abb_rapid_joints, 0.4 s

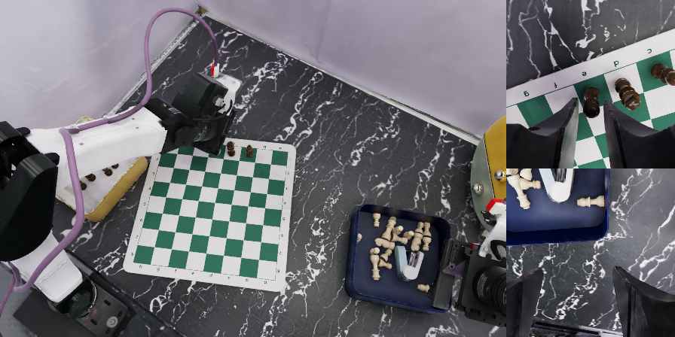R joints 7 100 88 -61 -4 -9, 355 -253 157, 31 10 -95, 31 -95 0, 69. L joints -6 106 67 -19 -7 -10, 417 277 51, 55 7 -83, 11 -99 -1, 25. Camera 143 -8 768, 33 22 -92, 54 -84 -1
T_ROB_R: MoveAbsJ [7.2,99.6,87.8,-60.6,-4.1,-8.9], vmax, fine, tool0;
T_ROB_R: g_MoveTo 69.4;
T_ROB_L: MoveAbsJ [-6.2,105.9,67.3,-19.3,-7.0,-9.6], vmax, fine, tool0;
T_ROB_L: g_MoveTo 25.2;

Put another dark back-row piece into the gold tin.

T_ROB_R: g_MoveTo 69.9;
T_ROB_L: MoveAbsJ [-6.1,106.0,67.0,-19.2,-6.5,-9.2], vmax, fine, tool0;
T_ROB_L: g_MoveTo 21.2;
